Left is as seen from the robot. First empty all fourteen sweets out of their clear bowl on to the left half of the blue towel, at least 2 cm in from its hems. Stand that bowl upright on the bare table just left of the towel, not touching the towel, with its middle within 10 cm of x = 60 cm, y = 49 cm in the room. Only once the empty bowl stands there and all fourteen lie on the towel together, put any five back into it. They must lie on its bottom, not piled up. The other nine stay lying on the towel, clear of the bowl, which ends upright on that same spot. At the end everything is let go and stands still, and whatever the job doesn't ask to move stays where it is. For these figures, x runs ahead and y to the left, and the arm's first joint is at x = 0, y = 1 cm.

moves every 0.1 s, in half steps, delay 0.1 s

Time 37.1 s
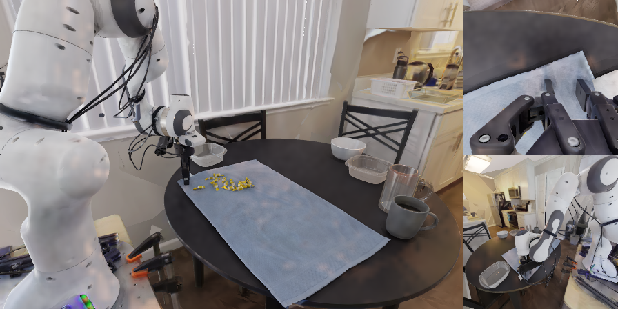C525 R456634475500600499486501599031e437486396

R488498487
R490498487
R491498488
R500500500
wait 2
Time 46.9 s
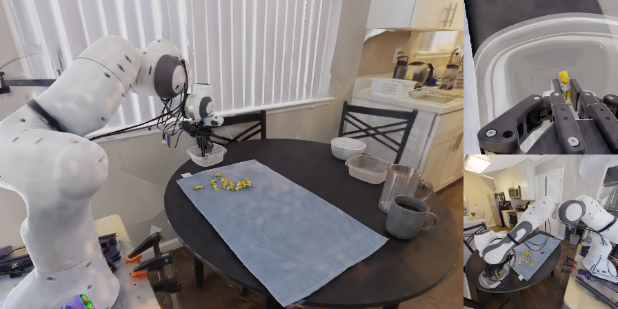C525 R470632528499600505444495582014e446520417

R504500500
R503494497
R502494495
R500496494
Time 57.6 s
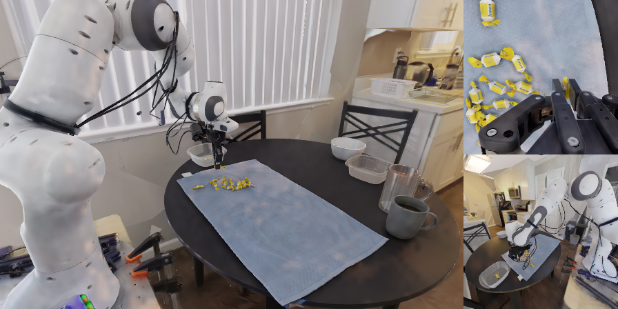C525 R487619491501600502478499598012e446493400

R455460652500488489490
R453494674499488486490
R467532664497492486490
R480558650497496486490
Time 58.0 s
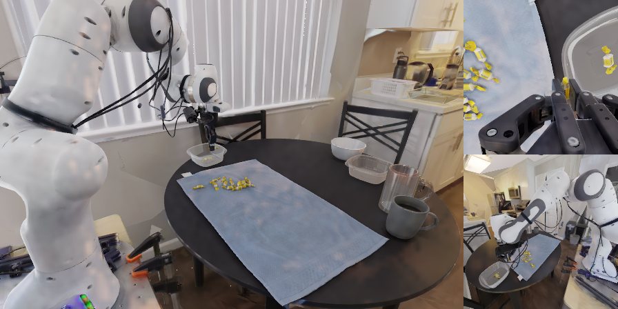C525 R479610509505600504471498596012e443495403

R502586611497500488490
R518602577496502491490
R525604546497504493490
R525596531497506493490
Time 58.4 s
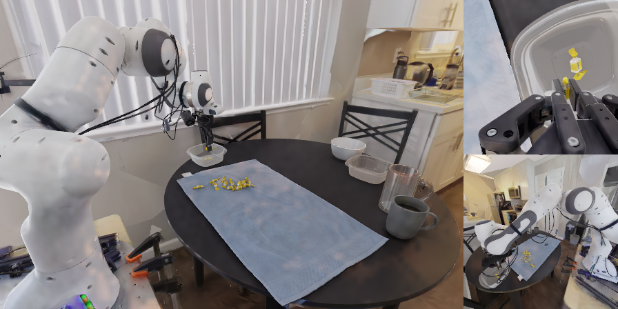C525 R476619523507600504467499594012e442509413

R519572525499506492490
R514554524500504494490
R510534524501504493490
R507522523501504493490
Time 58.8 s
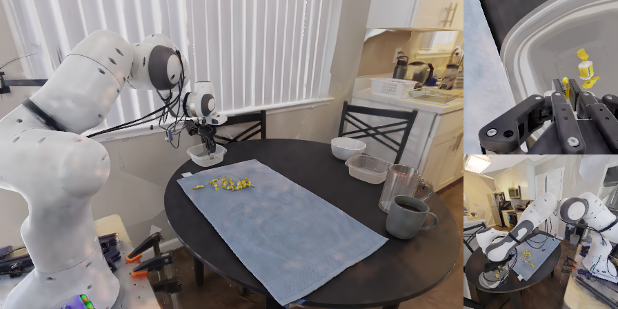C525 R478629524507600502468501595012e444516417

R506516519501504493490
R505514517501504493490
R506514515501504493490
R505516513501504493490
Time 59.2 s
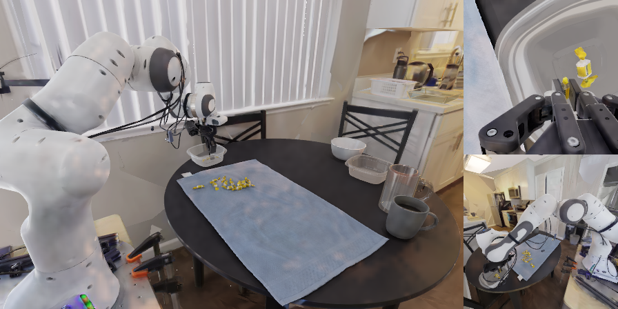C525 R478629524508600502468500595012e444518417

R503516512501504493490
R502512510
R501506508
R502500506
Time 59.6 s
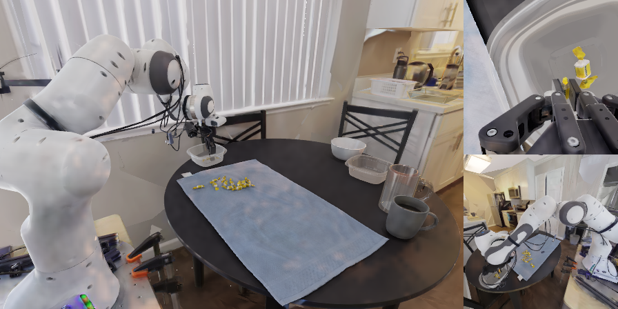C525 R478632526511599502469501595012e443520418

R504496500
R504496499
hold
hold
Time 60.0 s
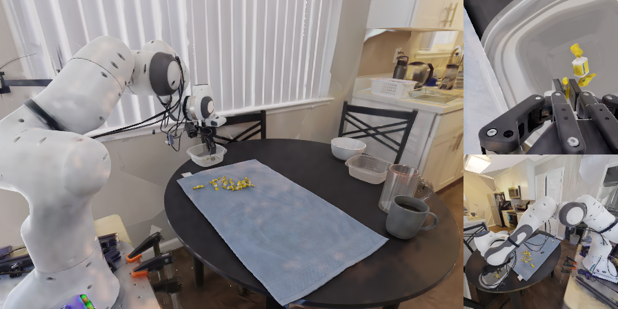C525 R479632526511599503470501595012e443520418

R499498496
R499498496
R499498496
R499498496
R499498496
R499498496
R499498496
R497498497
R497498497
R497498497
R497498497
R497498497499500503519
R497498497499500503519
R494472496499500503519
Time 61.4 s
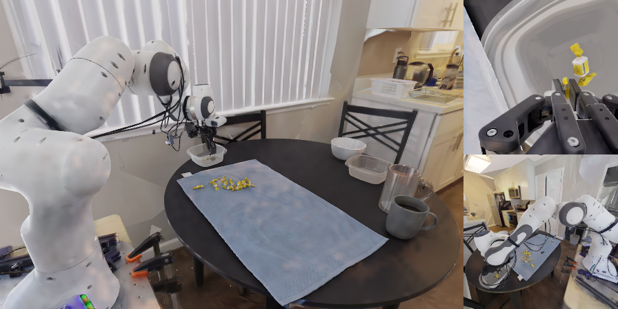C525 R479632526511599503470501595017e443520418

R493446494499500503510
R486412476
R481390454
R474408398494502507500
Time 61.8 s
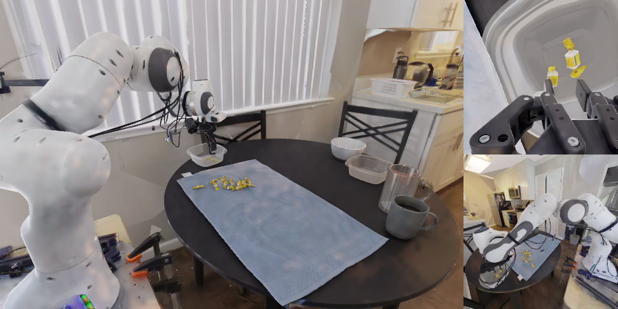C525 R479625527511599505470498595031e443516416

R471434352493506509500
R470466314492508512500
R470486297494510511500
R469494293496510512500
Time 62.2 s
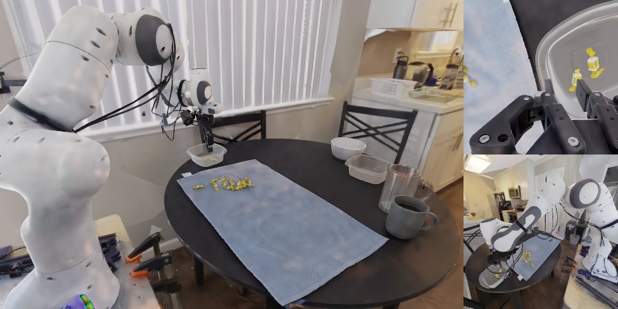C525 R477615511509600502472501596031e441499407

R467494294500508511500
R467490300500508511500
R469486305502506510500
R473500336504506509500
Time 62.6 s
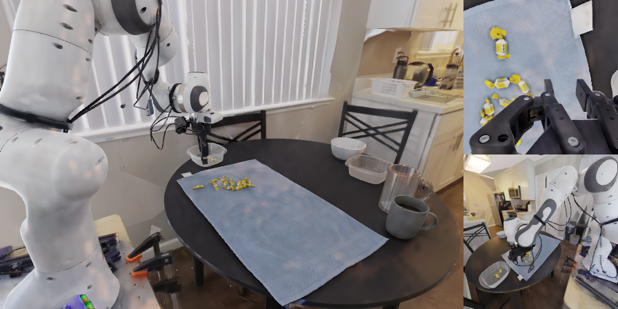C525 R473616479503600498477503597031e439483391

R479514366505504507500
R486532417504504505500
R492546458504502505500
R499534492
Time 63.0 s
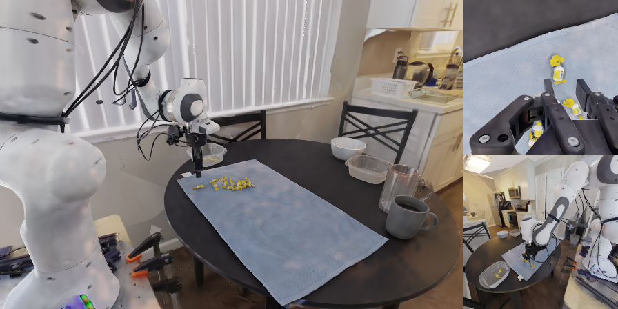C525 R470620462501600498479502598031e437477382

R504520509
R508508520
R512504523
R512504523
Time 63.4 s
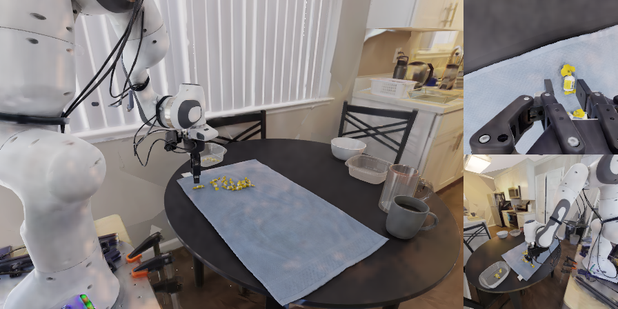C525 R469623459500600498480502598031e437477382

R512504523
R511504522
R507504519
R506504515
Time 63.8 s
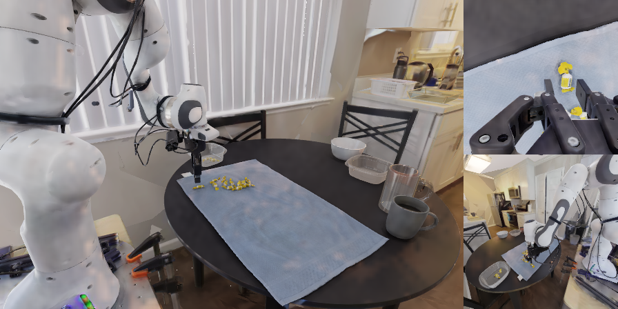C525 R469623460500600500480500598031e437477382

R502504510
R501502504
hold
hold
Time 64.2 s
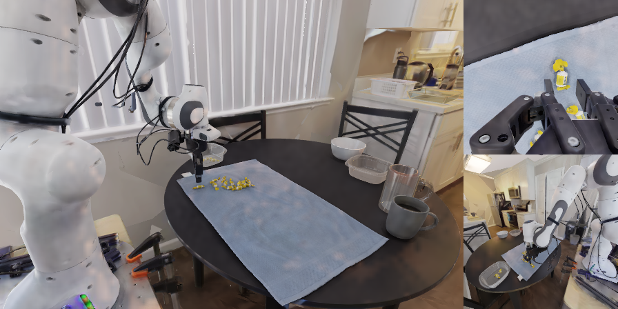C525 R470623462499600500479500598031e438478384

R499496498
R499496498
R499496496
R499496496
R499496496
R499496496
R499498496
R499496496
R499496496
R499498496
R499498496
R499498496
R499516498
R500536500499502498500
R503550501
R503562503499504498500
R505560507
R506554510
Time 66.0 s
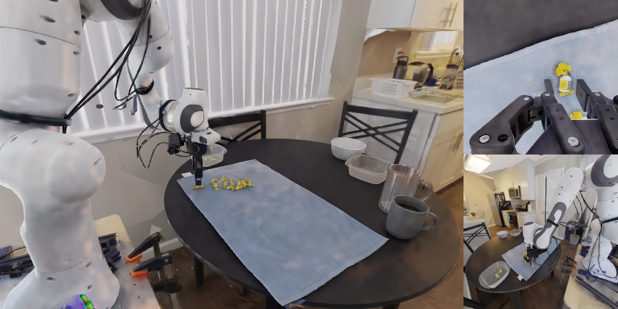C525 R470627461499600499479501598031e439480386

R507540512
R510528515
R510518515503504497500
R510516515503504497500
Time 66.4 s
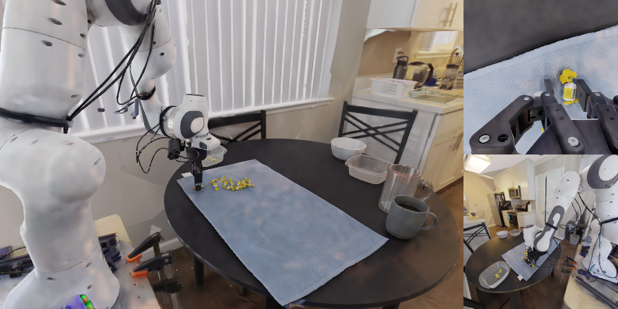C525 R469631461498600498480501598031e440482388

R510514515503504497500
R510516515503504497500
R509514512
R506512509
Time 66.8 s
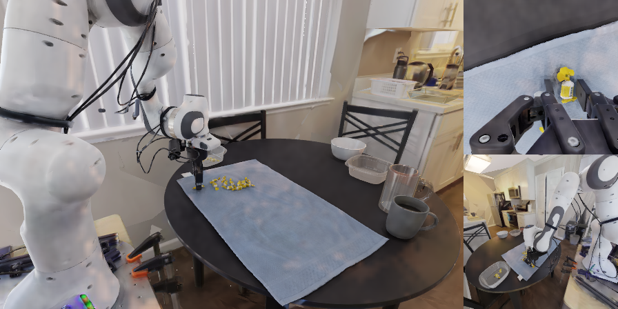C525 R470632462499600500480500598031e441482389

R504508505
R501502502
hold
hold
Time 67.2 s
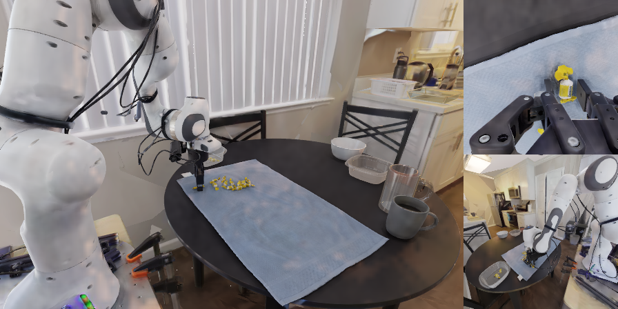C525 R471633463499600500482500598031e441483390

hold
hold
R501496497
R499496498
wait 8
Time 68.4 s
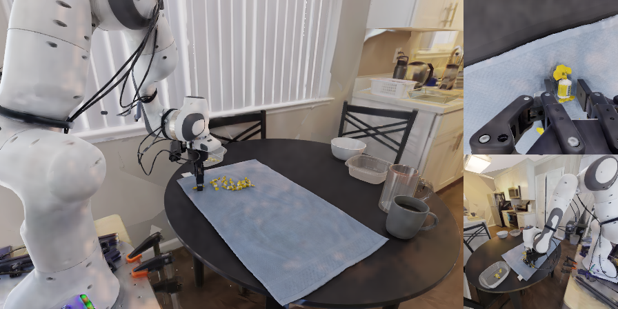C525 R471633463500600500481500598031e441483390

R499500496
R499500496
R498500494
R498500494500500500468
R498500494500500500468
R499500496500500500472
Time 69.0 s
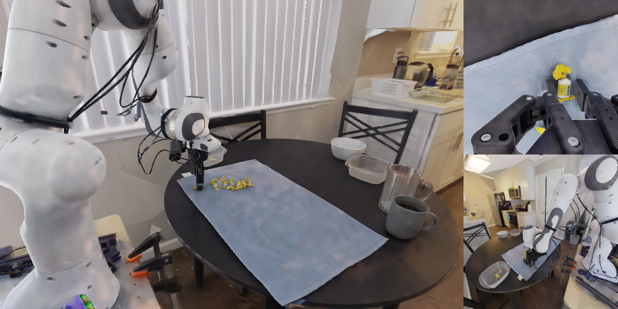C525 R471633463500600500481500598023e441483390

R499500496500500500482
R499500498500500500486
R500500500500500500486
R500500500500500500486
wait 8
R500472500
R501446502
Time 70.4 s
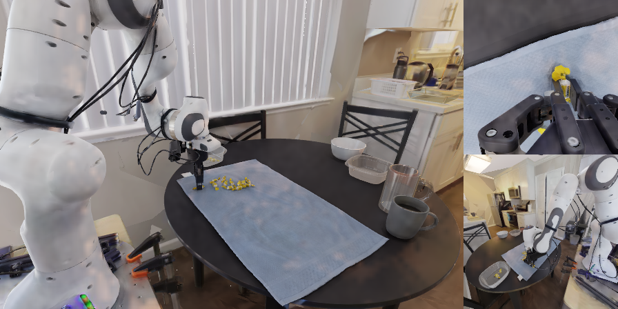C525 R470633463500600500481500598014e441483389

R500410515
R495382526499498503490
R489394574500496504490
R481418620503494507490
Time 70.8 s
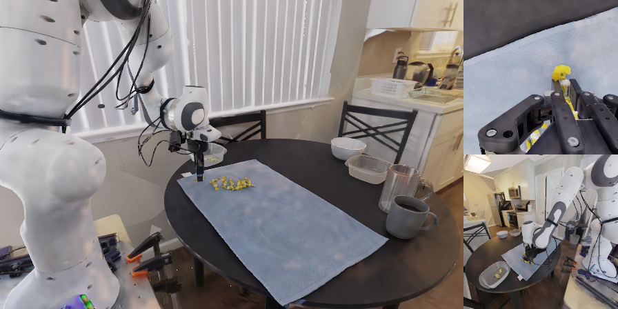C525 R471622465501600501481499598014e438479386

R476456660504492509490
R474492683503492512490
R478518696501492514490
R481532704502492516490
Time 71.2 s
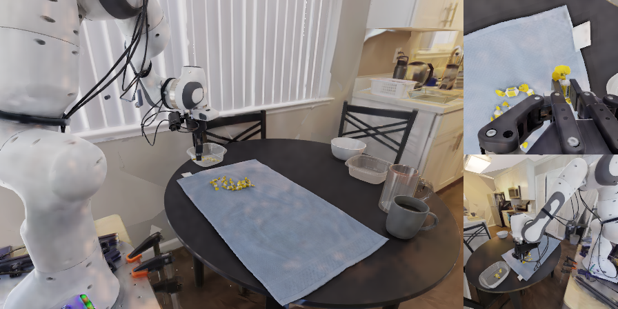C525 R468610484500600505476495597014e437480387

R482536708502492516490
R483536709502492516490
R483544690502492516490
R484554670501494514490
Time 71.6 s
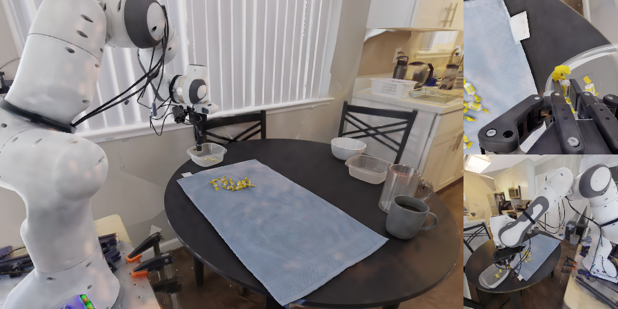C525 R466611510497600507472492596014e441493402

R486580626501496513490
R486600590500496511490
R488606556499498509490
R490602539499498509490
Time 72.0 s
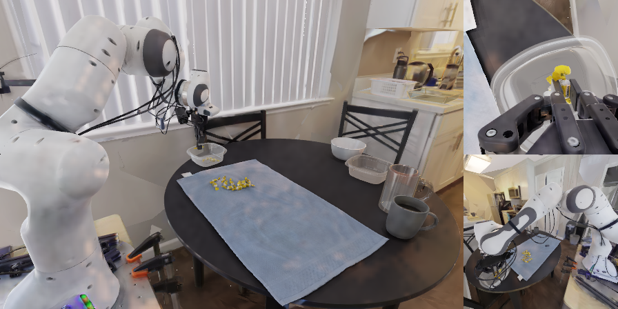C525 R463620527494599508470490595014e443509413

R492580529499500509490
R496560527500500506490
R497540525502500506490
R496526521502500506490
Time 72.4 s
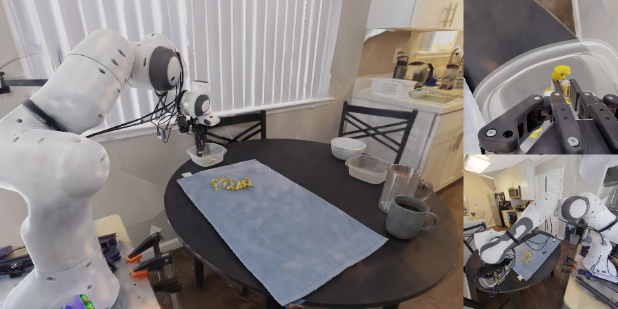C525 R463628528493600507470491595014e443516416

R497520519502500506490
R495520515
R497520514
R496522512
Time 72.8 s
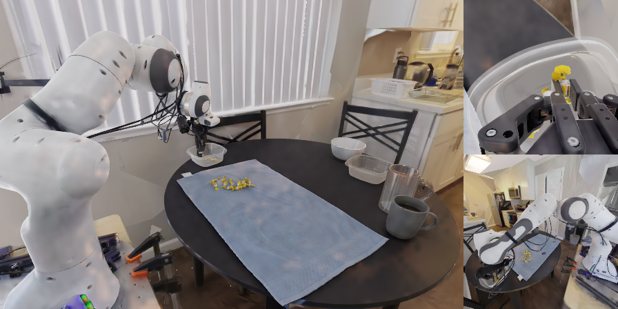C525 R463629529493599507470491595014e443517417

R496520510
R497516508
R498508505
hold
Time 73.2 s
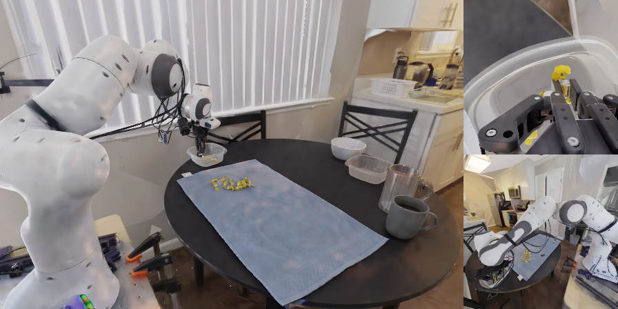C525 R463632530491599508471490595014e444520418

R498494501
R499494496
R498494494
R499498492
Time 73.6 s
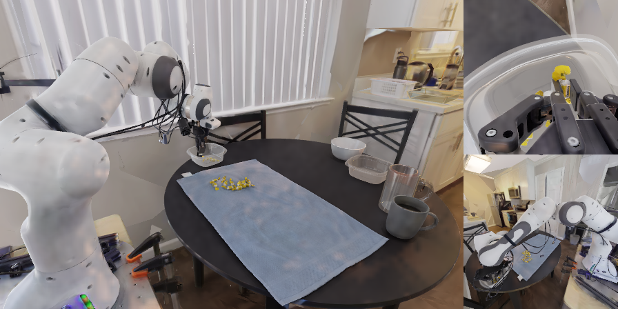C525 R463632531490599509470489595014e444521418

R499498492
R500498494
R500496494
R500496496
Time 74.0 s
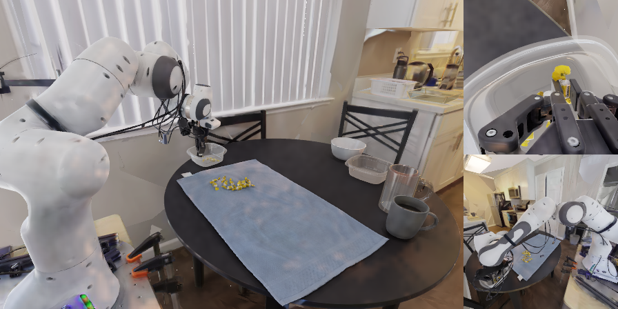C525 R462632531490599508470489595014e444521418

R500496496
R500496496
R500496496
R500496496
R500498496
R500498496
R500500496
R500502496
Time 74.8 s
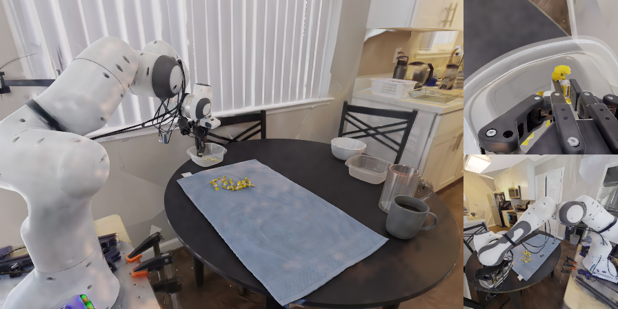C525 R462631531490599508470490595014e444521418

R500502496
hold
hold
hold
hold
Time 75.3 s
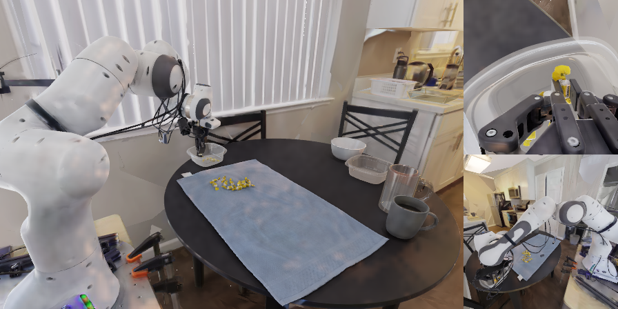C525 R462631530490599507470490595014e444520418

hold
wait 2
R501500502502500499517
R501500502502500499517
R504470499502500499517
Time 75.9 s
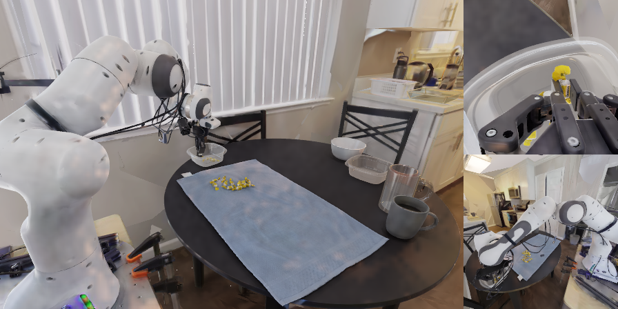C525 R462631530490599507470490595018e444520418

R506440498502500499508
R514408477502486499500
R522386452499472498500
R528412413499448496500
